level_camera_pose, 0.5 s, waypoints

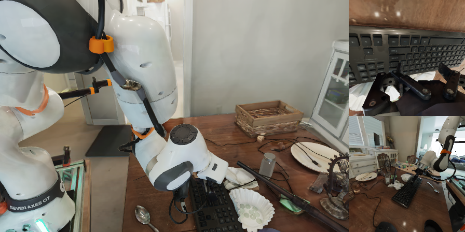R 115 565 525, 29 89 35, -23 -30 93, 85. Camera 617, -1 46 89, 100 2 0
R529641381529589535477470593085

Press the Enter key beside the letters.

R527644381529590534481471594085
